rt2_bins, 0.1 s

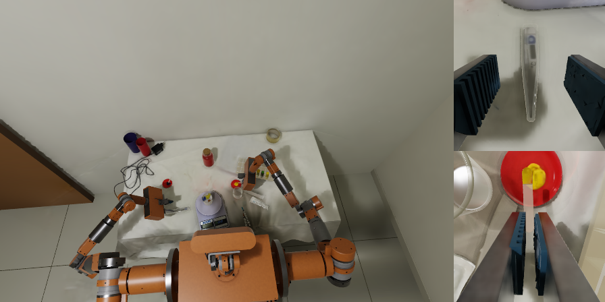R 513 -131 34, 7 20 -98, 99 -16 4, 6. L 388 283 65, 9 -57 -82, -99 -13 -1, 46. Camera -94 -11 1376, 52 -2 -85, -8 -100 -2

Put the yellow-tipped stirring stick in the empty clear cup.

0 124 130 136 108 132 136 251 128 128 128 128 128 128 121
